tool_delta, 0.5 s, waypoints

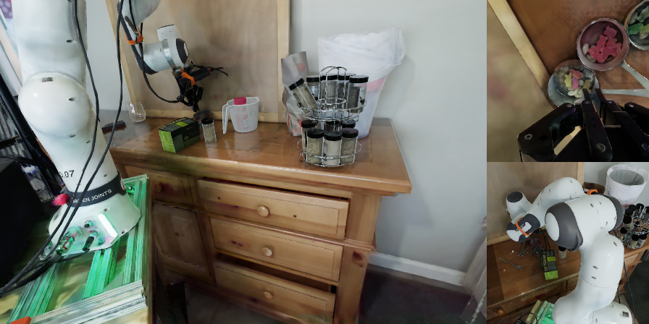R -248 269 1090, 10 97 20, -76 21 -62, 11. Camera 347, -4 46 89, 100 9 0

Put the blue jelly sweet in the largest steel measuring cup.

R492489549501498501489
